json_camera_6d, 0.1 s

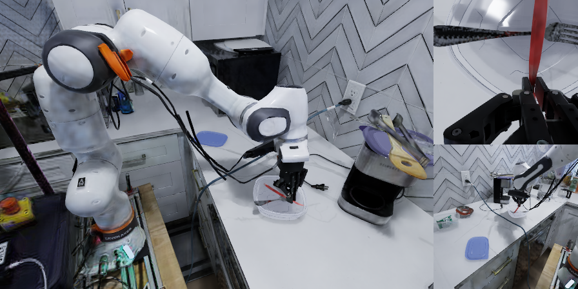R 232 167 664, 14 91 39, 81 -33 49, 12. Camera 589, -2 -82 -57
{"arm": {"position": [0.232, 0.167, 0.664], "rotation": [-0.574, -0.250, 0.779, 0.807, -0.330, 0.489], "gripper": 0.012}}

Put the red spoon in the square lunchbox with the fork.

{"arm": {"position": [0.231, 0.176, 0.673], "rotation": [-0.556, -0.252, 0.792, 0.818, -0.336, 0.467], "gripper": 0.000}}
